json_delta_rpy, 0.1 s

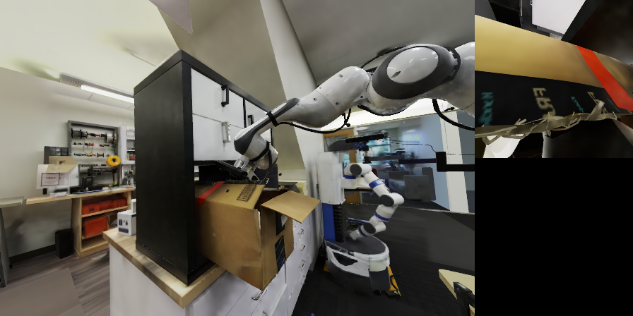R 793 93 196, 34 51 -79, 93 -8 35, 1. Camera 380 524 370, 57 -82 5, -82 -57 -5

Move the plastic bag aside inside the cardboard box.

{"arm": {"position": {"x": -3.6, "y": -0.6, "z": 3.2}, "rotation": {"roll": 0.2, "pitch": 0.4, "yaw": -0.3}, "grip": 0.00}}
